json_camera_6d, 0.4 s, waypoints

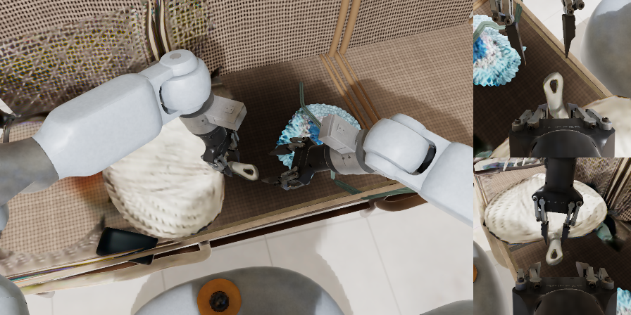R 68 20 930, -63 14 76, 27 -88 39, 61. L -7 23 976, 28 51 81, -42 83 -37, 33. Camera 994, 0 -41 -91
{"right": {"position": [0.068, 0.020, 0.930], "rotation": [-0.727, -0.448, -0.521, 0.268, -0.883, 0.385], "gripper": 0.061}, "left": {"position": [-0.007, 0.023, 0.976], "rotation": [0.864, 0.238, -0.444, -0.420, 0.827, -0.373], "gripper": 0.033}}

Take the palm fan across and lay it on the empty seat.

{"right": {"position": [0.032, 0.032, 0.971], "rotation": [-0.724, -0.452, -0.521, 0.267, -0.880, 0.392], "gripper": 0.060}, "left": {"position": [-0.008, 0.023, 0.976], "rotation": [0.864, 0.239, -0.443, -0.420, 0.827, -0.373], "gripper": 0.000}}
